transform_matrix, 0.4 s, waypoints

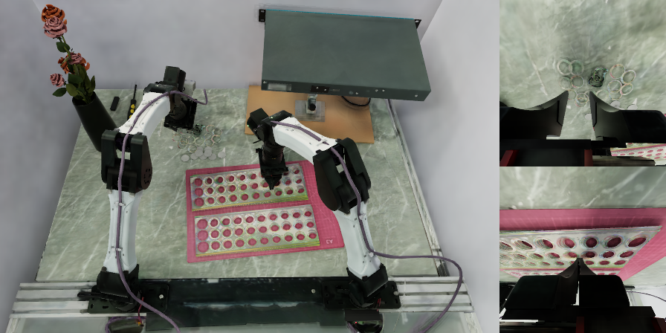R 330 -84 22, -2 0 -100, 9 -100 0, 0. L 540 205 36, 43 -8 -90, -18 -98 0, 45. Camera -170 6 949, 52 -2 -85, -2 -100 1
right matrix: 0.996 0.091 -0.021 0.330 0.091 -0.996 0.002 -0.084 -0.020 -0.003 -1.000 0.022; gripper: 0.000
left matrix: 0.886 -0.176 0.430 0.540 -0.158 -0.984 -0.079 0.205 0.437 0.002 -0.900 0.036; gripper: 0.045

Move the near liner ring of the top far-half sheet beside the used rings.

right matrix: 0.996 0.083 -0.020 0.330 0.083 -0.997 -0.009 -0.086 -0.021 0.007 -1.000 0.032
left matrix: 0.879 -0.175 0.443 0.520 -0.159 -0.985 -0.072 0.195 0.448 -0.007 -0.894 0.076
